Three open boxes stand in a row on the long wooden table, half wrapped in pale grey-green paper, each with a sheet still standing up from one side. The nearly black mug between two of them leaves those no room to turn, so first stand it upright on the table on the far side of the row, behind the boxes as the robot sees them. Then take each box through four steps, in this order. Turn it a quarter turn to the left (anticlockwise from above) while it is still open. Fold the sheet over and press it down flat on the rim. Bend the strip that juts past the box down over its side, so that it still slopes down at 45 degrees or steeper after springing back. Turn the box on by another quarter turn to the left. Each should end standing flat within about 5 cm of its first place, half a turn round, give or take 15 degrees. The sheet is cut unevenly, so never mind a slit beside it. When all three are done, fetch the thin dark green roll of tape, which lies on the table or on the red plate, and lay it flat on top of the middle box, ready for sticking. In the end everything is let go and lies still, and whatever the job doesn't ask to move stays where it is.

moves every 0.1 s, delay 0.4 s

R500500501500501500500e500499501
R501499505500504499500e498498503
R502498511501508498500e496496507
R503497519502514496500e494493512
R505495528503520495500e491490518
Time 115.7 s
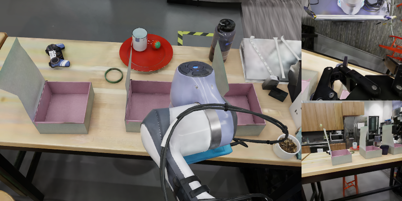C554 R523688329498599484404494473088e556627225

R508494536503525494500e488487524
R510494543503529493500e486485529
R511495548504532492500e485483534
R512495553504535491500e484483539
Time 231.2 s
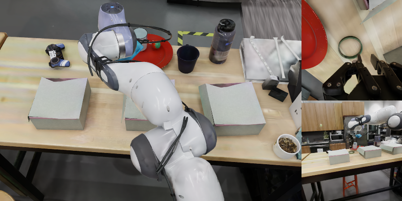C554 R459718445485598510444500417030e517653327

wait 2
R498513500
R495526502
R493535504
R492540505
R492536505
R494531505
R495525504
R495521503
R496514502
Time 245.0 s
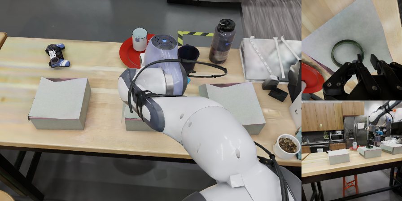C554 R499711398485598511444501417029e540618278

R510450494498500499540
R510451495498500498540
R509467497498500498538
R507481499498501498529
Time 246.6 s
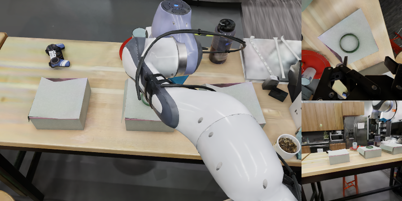C554 R503682395485598510445500417088e543617272

hold
hold
hold
hold
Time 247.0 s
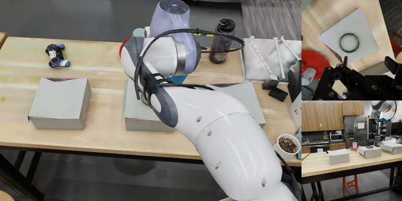C554 R503682396485598510445500417088e543617272

hold
hold
hold
hold
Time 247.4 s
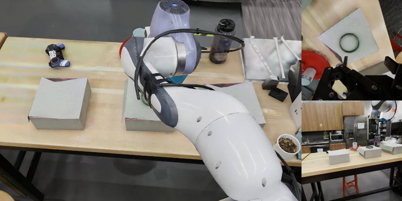C554 R503682396485598510444500417088e543617272

hold
hold
hold
hold
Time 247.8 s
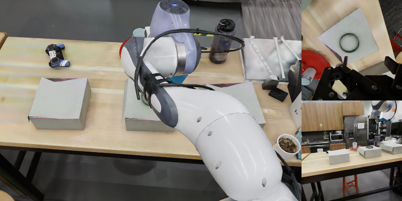C554 R503682396485598510444500417088e543617272

done
